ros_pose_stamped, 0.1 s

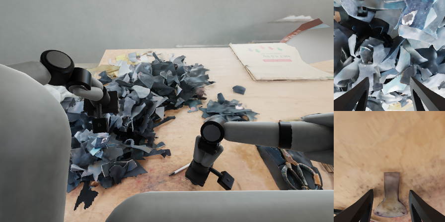R 314 -56 12, -2 0 -100, -83 55 2, 43. L 476 270 192, 26 7 -96, -17 98 3, 52. Base. Camera 64 58 628, 70 -1 -72, -1 -100 0
right_pose: {position: {x: 0.3142, y: -0.0560, z: 0.0122}, orientation: {x: 0.474, y: -0.881, z: -0.005, w: 0.006}}
right_gripper: {position: 0.0430}
left_pose: {position: {x: 0.4763, y: 0.2697, z: 0.1920}, orientation: {x: -0.085, y: 0.987, z: 0.024, w: 0.135}}
left_gripper: {position: 0.0518}
base: {forward: 0.0000, left: 0.0000, turn_left: 0.000}

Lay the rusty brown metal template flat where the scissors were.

right_pose: {position: {x: 0.3199, y: -0.0565, z: 0.0121}, orientation: {x: 0.473, y: -0.881, z: 0.001, w: 0.000}}
right_gripper: {position: 0.0000}
left_pose: {position: {x: 0.4766, y: 0.2699, z: 0.1921}, orientation: {x: -0.085, y: 0.987, z: 0.025, w: 0.135}}
left_gripper: {position: 0.0534}
